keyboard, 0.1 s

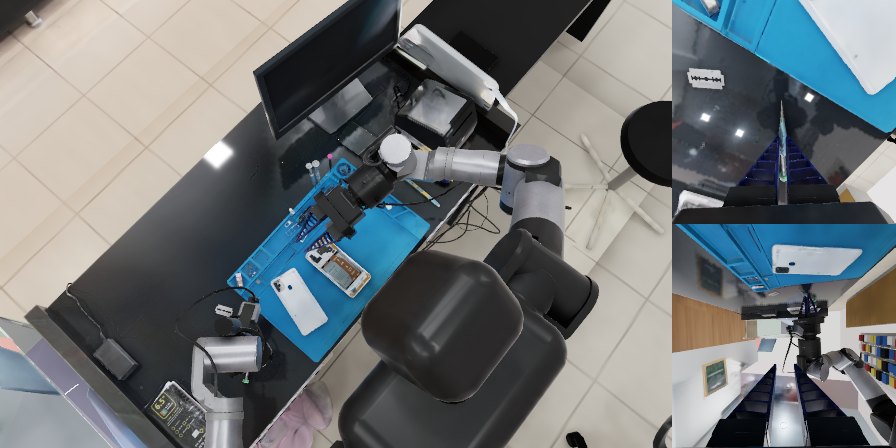R -73 1120 317, -74 34 -58, 62 0 -78, 27. L -203 1303 103, 3 99 15, 98 0 -18, 10. Camera 1313, 0 95 31, 100 0 0

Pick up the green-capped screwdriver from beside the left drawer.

L> x10
